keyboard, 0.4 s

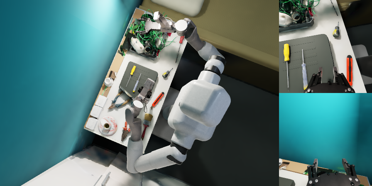R -3 1145 548, -95 28 17, 17 -3 98, 70. L 51 1286 180, 32 79 52, 85 0 -52, 32. Camera 1397, 0 99 12, 100 0 0

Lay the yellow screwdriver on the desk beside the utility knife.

R> x1 L> a73 r11 w65 i1 q7 z5
